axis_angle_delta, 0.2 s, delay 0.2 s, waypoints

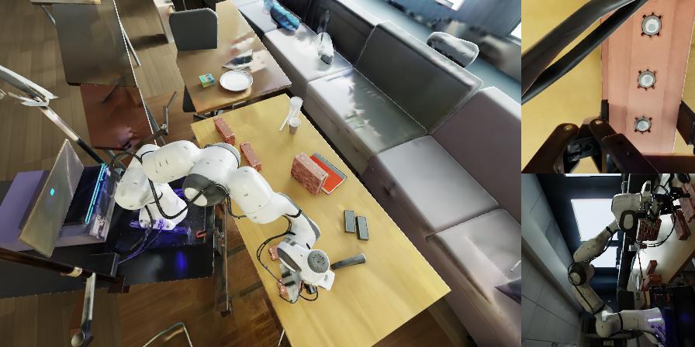R 584 -348 73, 1 -1 -100, -19 98 -2, 61. Camera 379 -481 1173, 6 53 -84, 100 -10 1

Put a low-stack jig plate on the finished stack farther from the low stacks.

position: 0.3 -0.8 -0.9; rotation: 0.56 0.52 0.64 1.2; gripper: 2.0
